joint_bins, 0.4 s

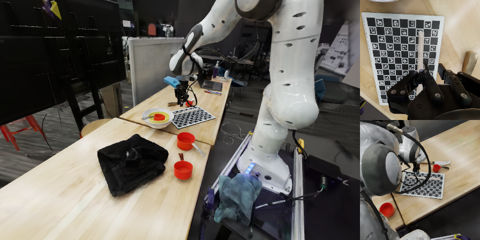R joints 21 16 -35 -129 15 142 85, 529 -132 65, 1 1 -100, 94 -35 1, 29. Camera 32 588 474, 48 -71 -52, -80 -60 8

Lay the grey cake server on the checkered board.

95 170 136 193 149 98 97 137
